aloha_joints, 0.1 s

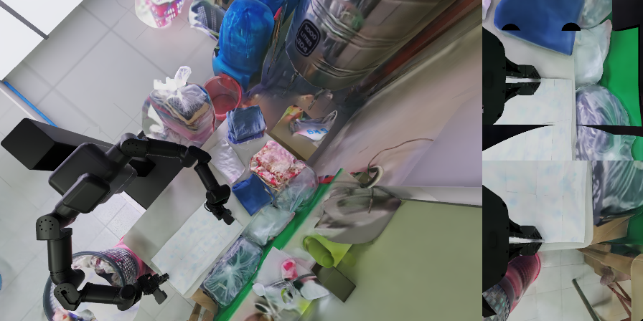R joints -81 -51 96 -72 -125 46 -40, 557 -349 29, 26 -8 -96, -5 -100 7, 9. L joints -53 30 -38 -68 91 68 49, 611 214 31, 38 -1 -92, -3 -100 0, 9. Camera 534 429 1438, -6 9 -99, 77 64 1
[-0.930, 0.523, -0.658, -1.187, 1.588, 1.185, 0.862, 0.09, -1.418, -0.889, 1.679, -1.258, -2.176, 0.809, -0.694, 0.08]

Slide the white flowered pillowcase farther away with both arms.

[-0.925, 0.498, -0.653, -1.165, 1.593, 1.164, 0.888, 0.00, -1.429, -0.841, 1.696, -1.153, -2.112, 0.844, -0.601, 0.00]
